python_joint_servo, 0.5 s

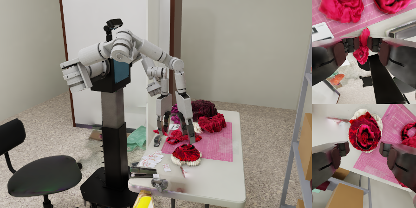R joints 20 88 129 65 133 -50 7, 617 -205 143, 15 9 -99, -53 85 0, 101. L joints -122 -105 159 -100 -29 121 -72, 368 68 9, -1 0 -100, -24 -97 1, 34. Camera 955 -1672 900, -33 88 -34, 94 35 0
right.servo_j([0.345, 1.534, 2.252, 1.129, 2.326, -0.873, 0.127])
right.gripper.move(0.101)
left.servo_j([-2.121, -1.837, 2.772, -1.737, -0.510, 2.120, -1.256])
left.gripper.move(0.034)

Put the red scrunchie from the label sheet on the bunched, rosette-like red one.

left.servo_j([-2.111, -1.845, 2.791, -1.729, -0.497, 2.111, -1.122])
left.gripper.move(0.027)
